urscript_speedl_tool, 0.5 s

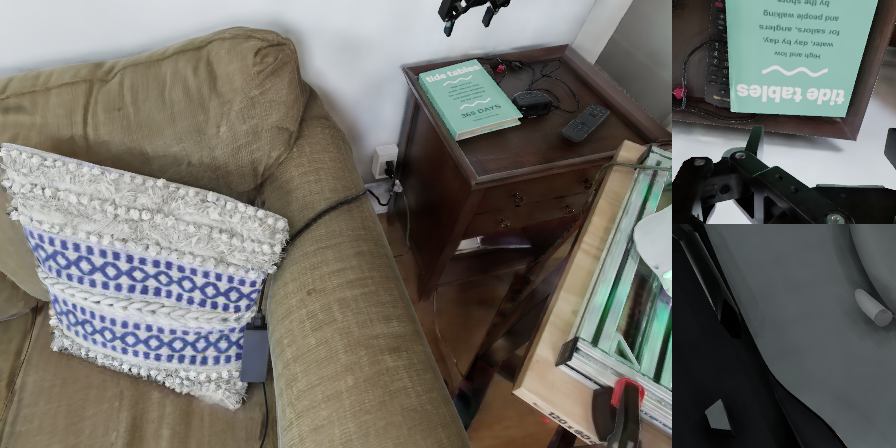R 284 417 812, 0 97 23, -95 7 -30, 87. Camera 593, 0 82 57, 100 0 0

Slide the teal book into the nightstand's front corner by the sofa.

speedl(in_tool([-0.022, -0.013, 0.034, 0.03, -0.01, 0.05]), a=5)
rq_move(1)
